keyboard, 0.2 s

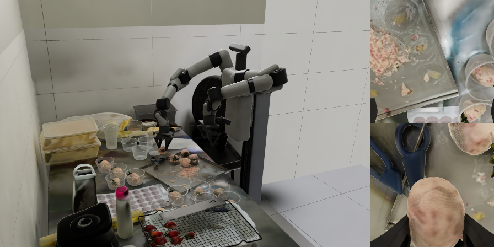R -125 759 1674, -8 98 -17, 92 0 -39, 39. L 112 625 1471, -1 100 0, 35 0 -94, 89. Camera 858, 0 34 94, 100 0 0

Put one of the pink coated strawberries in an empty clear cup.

R> d1 s5 k1 e1 l1 x2
